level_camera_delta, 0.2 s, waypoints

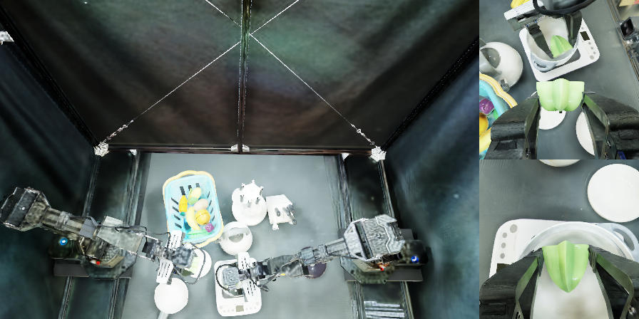R -12 1177 107, -64 76 -13, -19 1 98, 45. L -122 1048 146, 64 75 -15, -22 0 -97, 40. Camera 1249, 2 90 44, 100 -2 0

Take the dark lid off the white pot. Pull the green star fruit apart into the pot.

R495499503500501501483 L500500500500500500488
